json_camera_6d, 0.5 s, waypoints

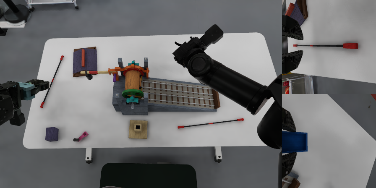R 267 -141 881, 44 2 90, 56 78 -29, 46. L -452 -57 912, 16 -33 93, -98 -16 11, 25. Camera 860, -4 -39 -92
{"right": {"position": [0.267, -0.141, 0.881], "rotation": [0.704, -0.629, -0.329, 0.557, 0.777, -0.294], "gripper": 0.046}, "left": {"position": [-0.452, -0.057, 0.912], "rotation": [-0.118, 0.931, 0.345, -0.980, -0.165, 0.110], "gripper": 0.025}}

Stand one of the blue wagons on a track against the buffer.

{"right": {"position": [0.297, -0.080, 0.848], "rotation": [0.870, -0.360, -0.337, 0.239, 0.906, -0.350], "gripper": 0.001}, "left": {"position": [-0.452, -0.057, 0.912], "rotation": [-0.118, 0.931, 0.346, -0.980, -0.165, 0.110], "gripper": 0.024}}
